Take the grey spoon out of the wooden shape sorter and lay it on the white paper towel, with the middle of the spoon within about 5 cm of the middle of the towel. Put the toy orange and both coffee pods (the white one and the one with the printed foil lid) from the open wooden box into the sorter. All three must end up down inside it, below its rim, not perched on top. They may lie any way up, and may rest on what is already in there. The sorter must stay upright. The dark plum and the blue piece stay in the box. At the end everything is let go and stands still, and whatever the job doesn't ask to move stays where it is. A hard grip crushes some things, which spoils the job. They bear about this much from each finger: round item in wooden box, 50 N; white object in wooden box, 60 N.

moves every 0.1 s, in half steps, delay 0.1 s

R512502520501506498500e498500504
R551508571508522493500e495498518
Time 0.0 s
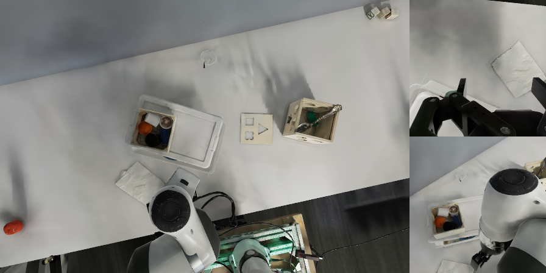C588 R474685207487598484405483474088e548596121

R612516645516546486500e492498538
R691526716525572477500e491498563
R658522675518560482500e492498556
R710526692521572477500e494500573
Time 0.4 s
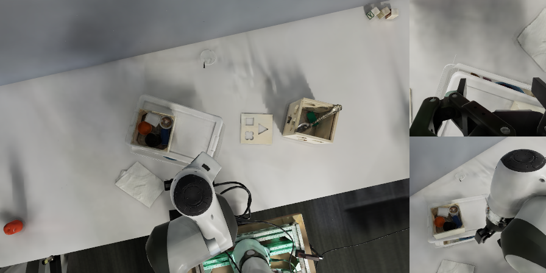C588 R496688230492600497400492498088e548596125

R769528704526584471500e499502585
R714520656523568476500e499502567
R770522653525576472500e508506576
R681514599518552482500e507506553
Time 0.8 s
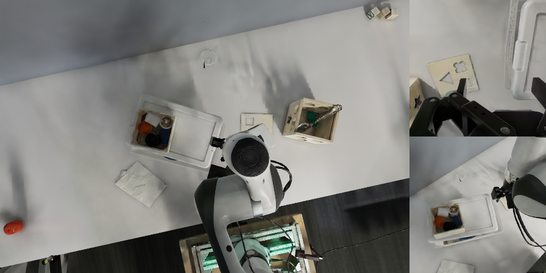C588 R532691255506599509406503533088e548596134

R742512601523564473500e514508561
R791512590526570471500e522512567
R731508566522556475500e518510552
R741512547519552476500e522512554
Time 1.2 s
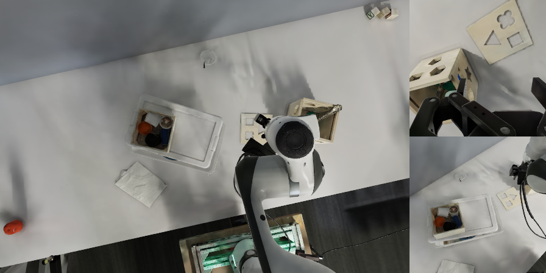C588 R572693267523596516422509561088e551597142

R707510529518546478500e521512547
R666504522516538481500e517510538
R603502514511524488500e511506526
R546500512505512494500
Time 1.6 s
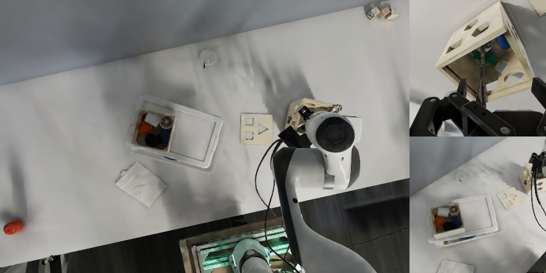C588 R599695270535592516436511576088e554598147

R510496512504506497500
R500496509
R501496507
R499498506
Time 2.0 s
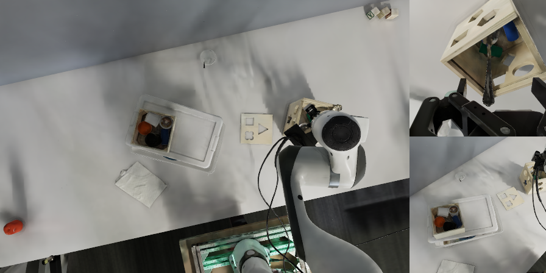C588 R600695270536592516437511577088e554598149

R500498504
R500500504
hold
hold
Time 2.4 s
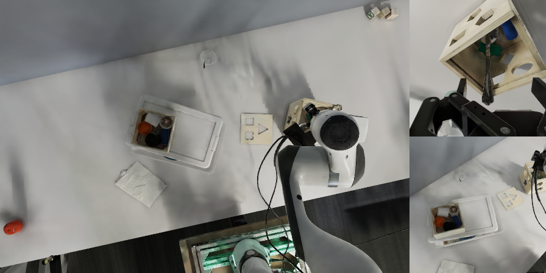C588 R600695271537592517438511578088e554598149

hold
hold
hold
R512526499500502500460
R521552499500504500460
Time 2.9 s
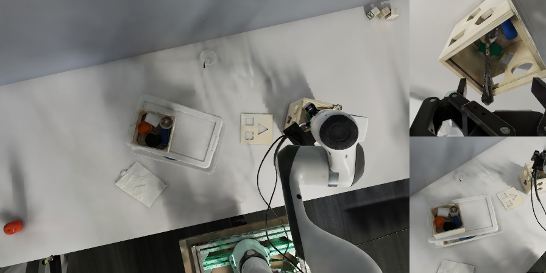C588 R600695271537591517438511578086e554599150

R530578502500504500460
R535592502500504500460
R535590502500504500460
R527568500500504500468
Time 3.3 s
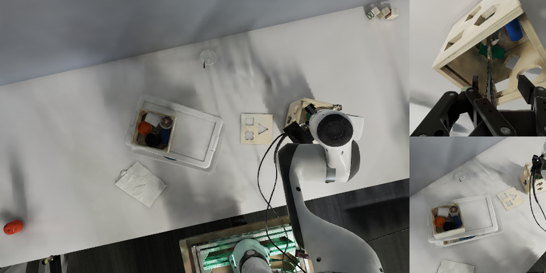C588 R605706273537591516440511579048e555601155

R521554499500502500477
R519542498500502500486
R516534499500500500495
R516530499
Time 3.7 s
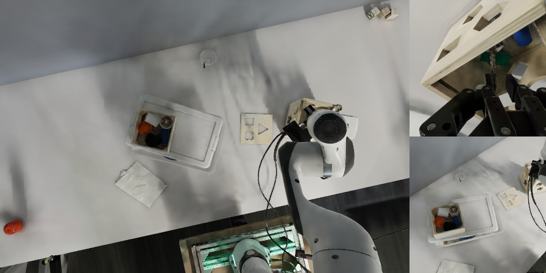C588 R607714274538591516440511579025e556603161

R514520498
R513516497
R513514497
R513516500
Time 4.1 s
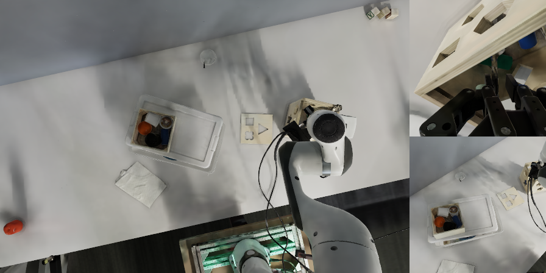C588 R608717274538591516440511579025e556604163

R513518500
R513520500
R513514500
R512508499
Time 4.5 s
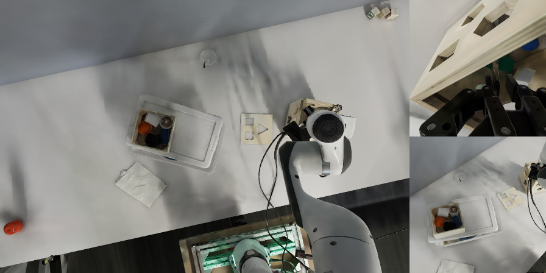C588 R609720274538591516440511579025e556604164

R510502498
R508500497
R508500497
R506500496
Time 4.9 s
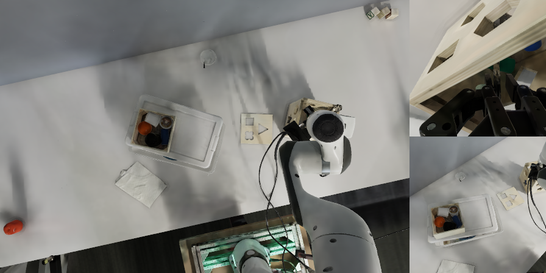C588 R610720274538591516440511579025e557605165

R504500497
hold
hold
hold
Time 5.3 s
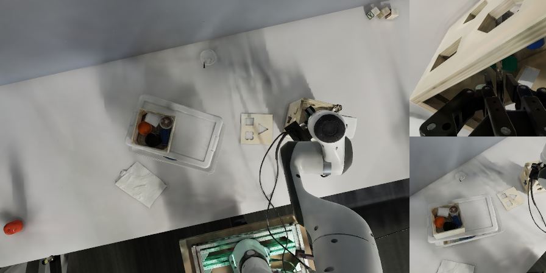C588 R610720274538591516440511580025e557605165

hold
R498500499499500502475
R498500499499500502475
R498500499499500502477
R498500499499500502487
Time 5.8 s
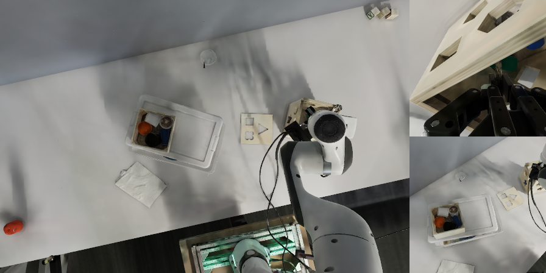C588 R610720274538591516440511580011e557605165

R498500499499500502490
R498500499499500502490
R498500499499500502490
hold
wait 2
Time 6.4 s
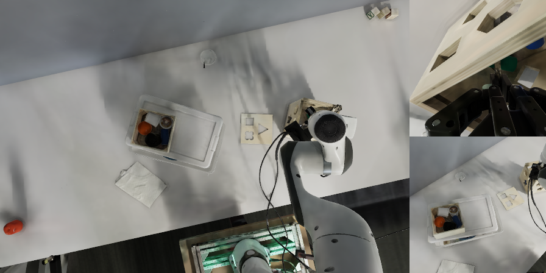C588 R610720274537591516441511580011e557605165

hold
R500484504
R501468507
R502452510
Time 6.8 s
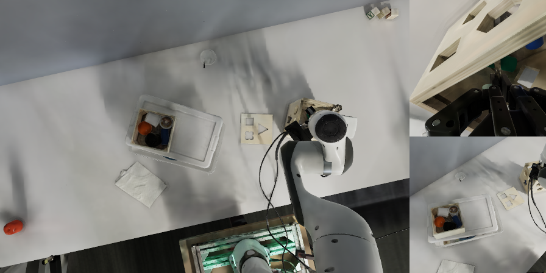C588 R610719275537592516440510580011e557605165

R502440510
R500424504
R499412502
R497392496
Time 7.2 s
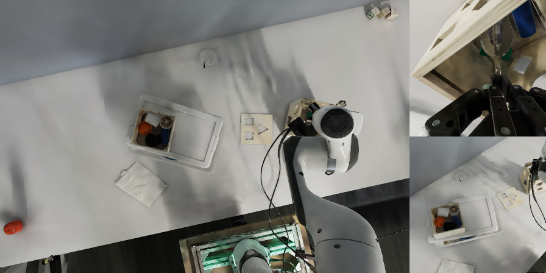C588 R611711277537592516440511579011e557604163

R496378494
R497370492
R497366489
R497376489
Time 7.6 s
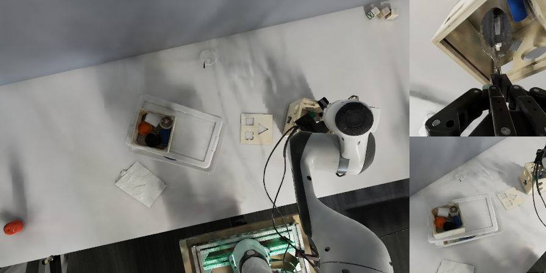C588 R611693277537592516440511579011e556601157

R497388492
R497426492
R496460494
R498486495
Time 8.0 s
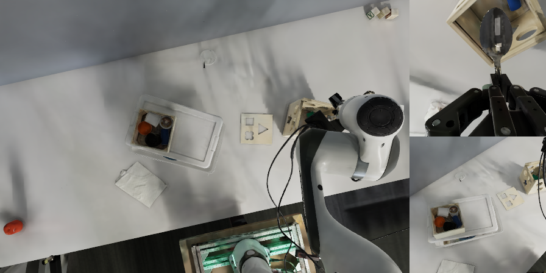C588 R611680277537591516440510579011e555600153

R498498495
R498498495
R497498496
R499498497
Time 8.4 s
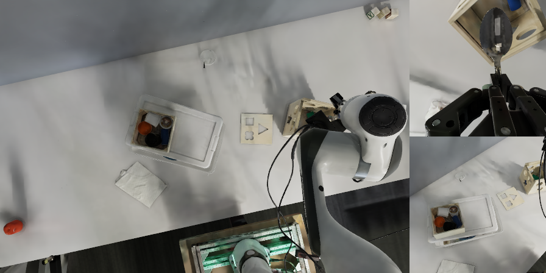C588 R611680277537592516440511579011e555600152

hold
hold
R503496499
R503496499
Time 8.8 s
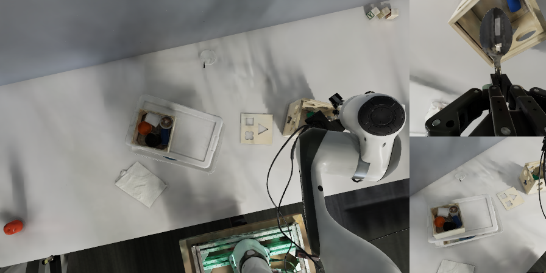C588 R610680276537592515440511579011e555600152

hold
hold
hold
hold
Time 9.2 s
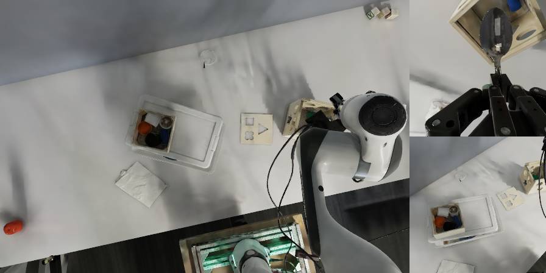C588 R610679276537592515440511579011e555600152

hold
R488500501502502501490e498498495
R455502509506504505490e494496490
R404504516512506515490e489494483
R341506522519510525490e482490473
R279506520522514536490e477488461
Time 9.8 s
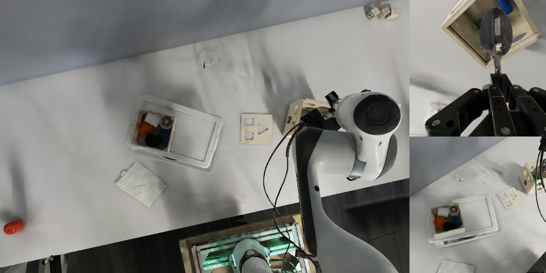C588 R601679279533593518441505581011e554599151

R227506507523520543490e474486449
R295504497519516534490e482488455
R277502479516518539490e483486446
R250502458516524548490e484486438
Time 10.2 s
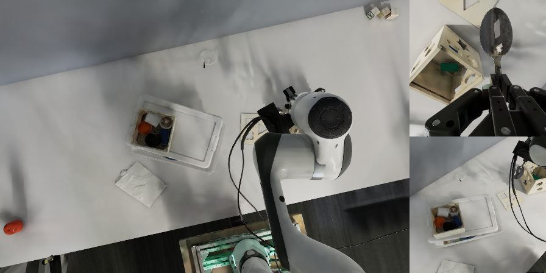C588 R564679281517596523448488585011e550598147

R197500433513530558490e484486427
R268500440509522543490e489490438
R259496413504526545490e492490431
R252494387497532550490e498492425
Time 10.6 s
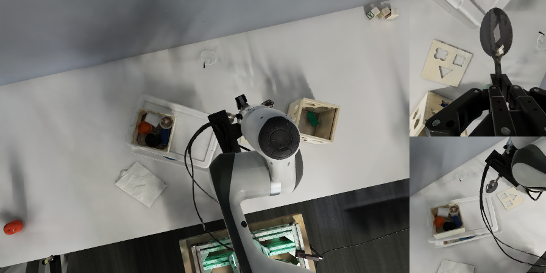C588 R522678273495597526462475589011e548596140

R317498409498526539490e501494440
R298496381493528541490e505496433
R291496355486532545490e508496428
R272496321479538550490e514498420
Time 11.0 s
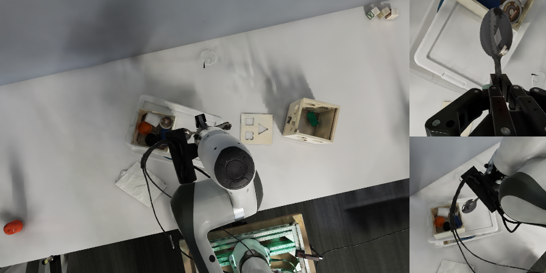C588 R488677256477595522479473594011e548596132

R339498362485530535490e513500435
R359498354482530531490e518502433
R377500350478532529490e522504435
R377502336473534531490e524506436
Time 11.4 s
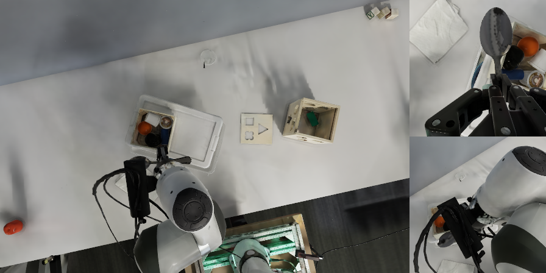C588 R460676232462592513494483598011e549596124

R387504335475534528490e527506438
R413506354477530522490e527508442
R444506390483528516490e525506452
R472506432487522512490e517506466
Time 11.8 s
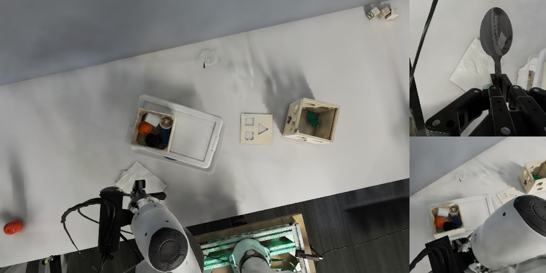C588 R442675207453588505506497600011e552596118

R492506471494518508490e509504478
R502506496497514505490
R503506508500512504490
R502506510503510504490
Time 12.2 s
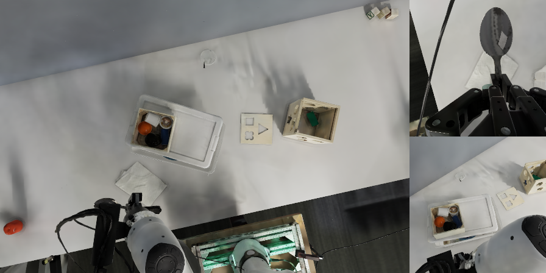C588 R441676202452588504509501600011e554597115

R502504510503510504490
R502504510503510504490
R504504506501508503490
R503502504
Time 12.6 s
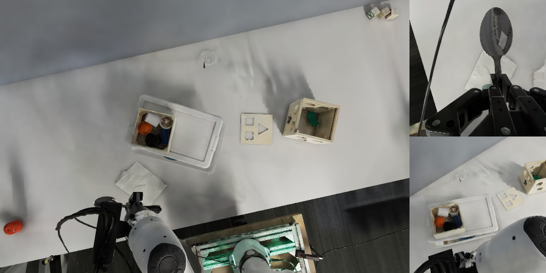C588 R440676203451587506512501599011e554597115

R504500502
hold
hold
hold
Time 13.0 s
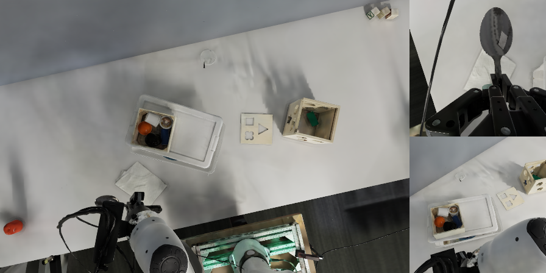C588 R441676203451587507514500599011e554597114

hold
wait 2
R496530503
R493556505
R488584510
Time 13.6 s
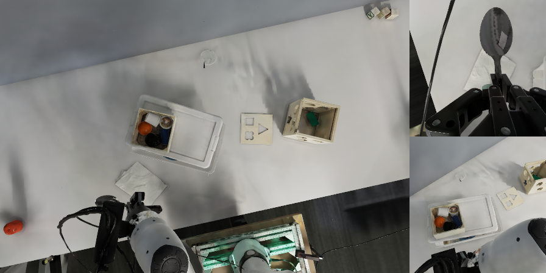C588 R441678203451587507515501599011e553597115

R483600511
R478604511501494498490
R476606512501492498490
R474604511502492501490
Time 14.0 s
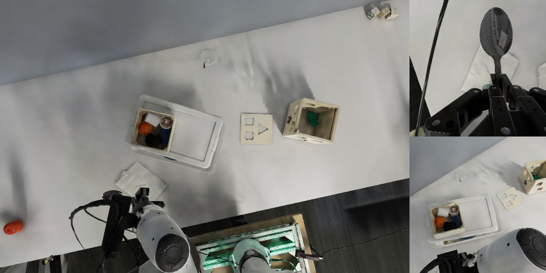C588 R440692204451587507517501599011e549596120

R474600511502492501490
R477602511502492501490
R477602511503492499490
R476602512503492499490
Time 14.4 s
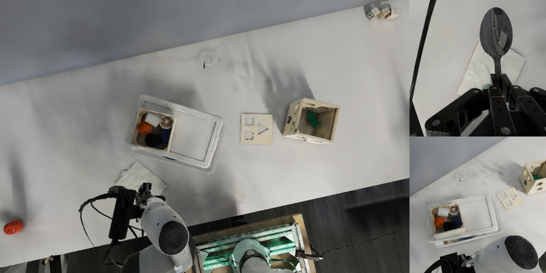C588 R439706206451587507517501599011e543596128

R477604511501492498490
R477604511501492498490
R476596512501492498490
R475572514502492501490
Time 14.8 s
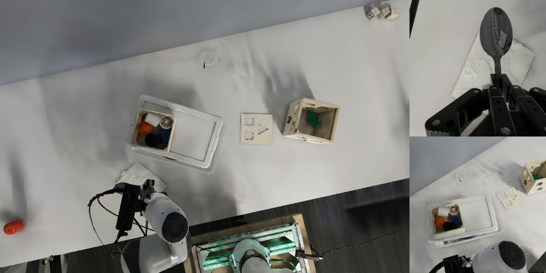C588 R438720206451587507517501599011e536597137

R473560513502492501490
R474552511504492502490
R475546510504492502490
R476542508502492501490
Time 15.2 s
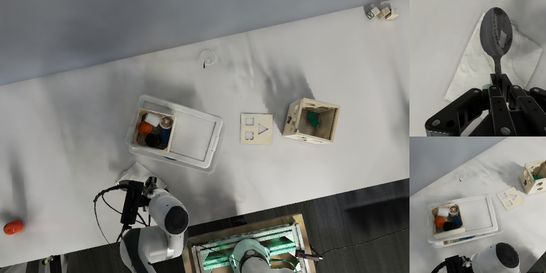C588 R438728207451587507517501599011e530599143

R477536506503492499490
R477532506503492499490
R478528504502494501490
R478528504502494501490
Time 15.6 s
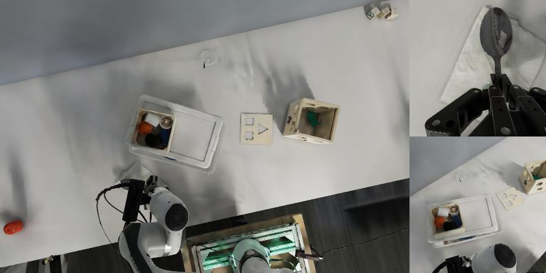C588 R437732207451587507517502599011e528600145

R479526505504492502490
R479526505504492500490
R481520506503492499490
R481516506502492501490
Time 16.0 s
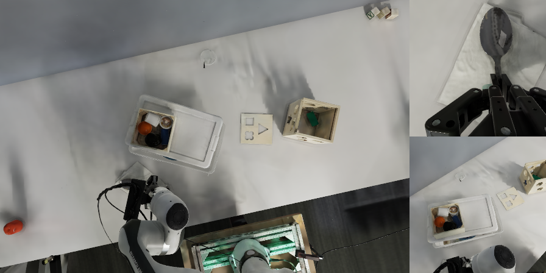C588 R437735207451587507517501599011e526601147

R481510506502492501490
R481508506502494501490
R481506506502494501490
R484506505502494501490
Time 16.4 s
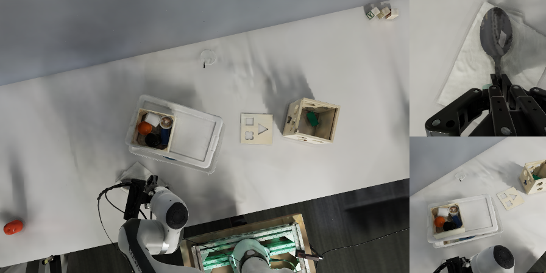C588 R437735207451587507516501599011e525602148

R485508503502494501490
R490508502
R493506501
R496502500
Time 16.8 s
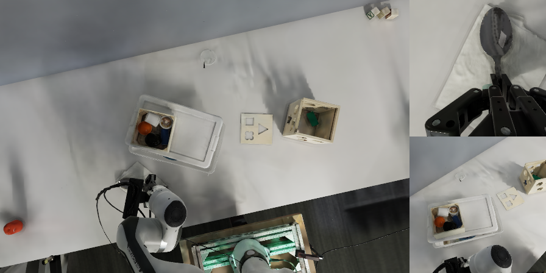C588 R435737208451587506514501599011e524602149

hold
R501496498
R503496499
R504496500
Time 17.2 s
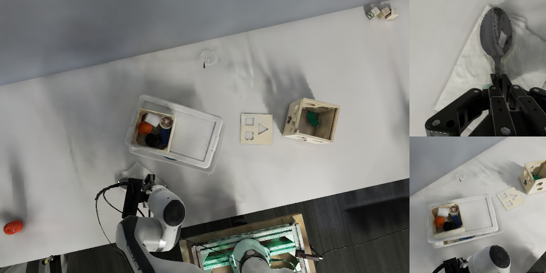C588 R435737208451587506514501599011e524603150

R504496500
R504496500
R504496500
R504496500
R503496499
R504496497
R504496497
R504498497
R504500497
R505502496
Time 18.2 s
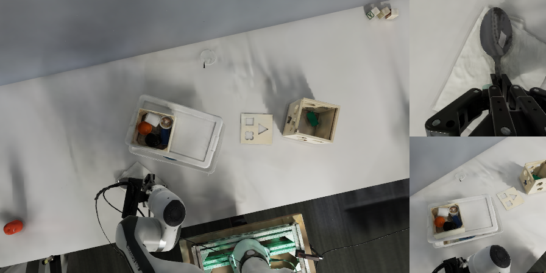C588 R434736208450587506514500599011e524603149

R505502496
R504500497
hold
hold
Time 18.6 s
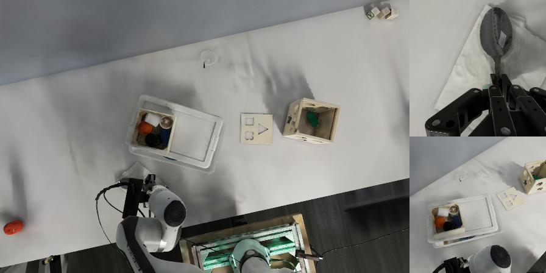C588 R435736208451587506514501599011e524603149

hold
hold
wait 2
R498502499500500500522
R500502500500500500522
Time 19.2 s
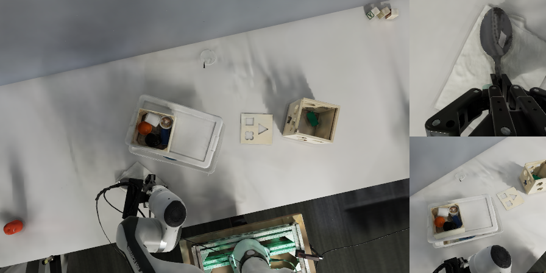C588 R435736208451587506514500599011e524602149

R500502500500500500522
R500502500500500500513
R500502500500500500505
hold
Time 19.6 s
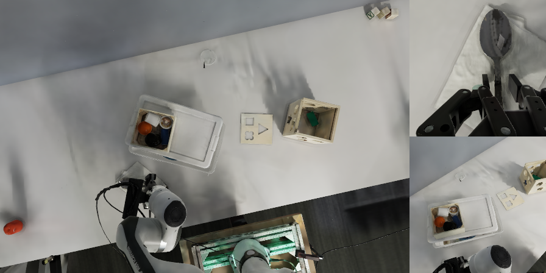C588 R435736208451587506514500599032e524602149

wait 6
R498480499
R498458499
R498436499500492496500
R502422496496488494500
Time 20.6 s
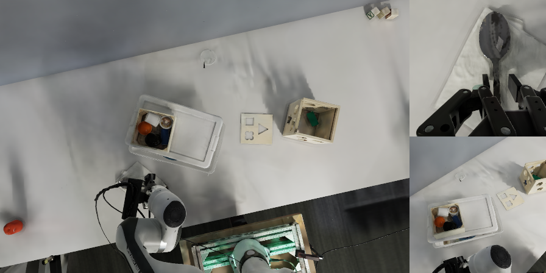C588 R434733208451587507512499599032e526601147

R507410490496478487500
R513404488496468482500
R516400490496464478500
R513396496498460477500
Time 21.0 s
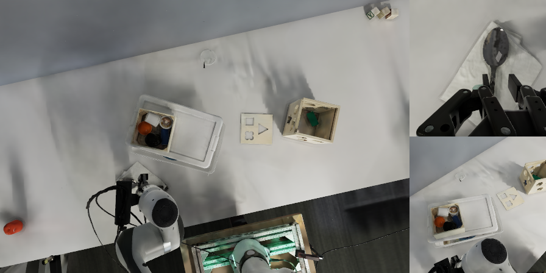C588 R434721207457590499495499600032e532599142

R512400506499460475500
R511406514502460474500
R512416524505460473500
R512422533506460474500
